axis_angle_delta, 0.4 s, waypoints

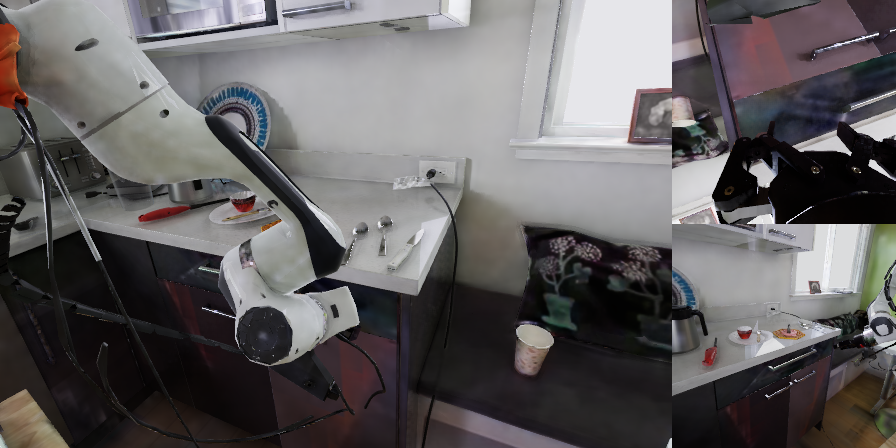R 578 -199 -70, 77 35 -53, -18 93 33, 88. Camera 99 -603 399, 72 57 -39, 60 -80 -6

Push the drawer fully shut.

position: -1.5 0.1 0.4; rotation: 0.41 0.91 0.06 0.9
